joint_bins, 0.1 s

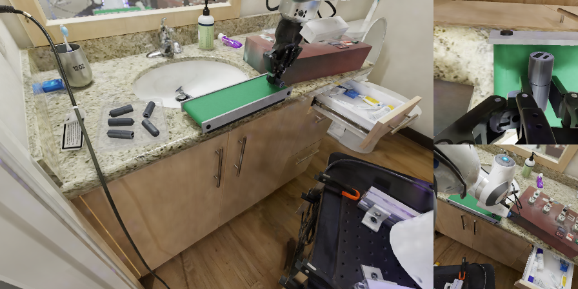R joints -18 4 -17 -140 5 148 -14, 292 413 65, 2 7 -100, -89 45 1, 21. Camera -309 314 354, 65 30 -70, 45 -89 4

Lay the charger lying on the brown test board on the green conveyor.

128 128 128 128 128 128 128 1
